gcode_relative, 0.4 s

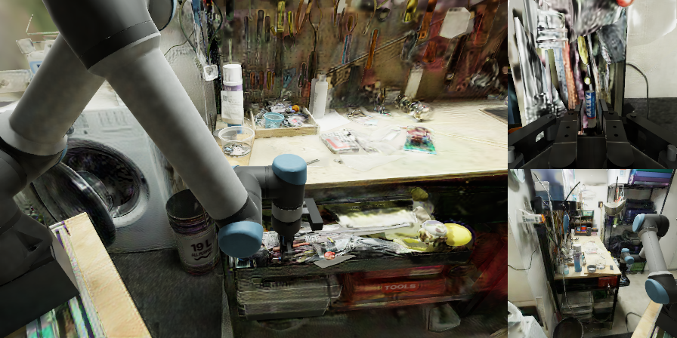R 520 -294 -158, 0 0 -100, -61 -79 0, 19. Camera 163 -582 414, 55 63 -54, 75 -67 -2

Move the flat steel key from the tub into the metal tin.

G91 G1 X-0.2 Y0.3 Z30.7
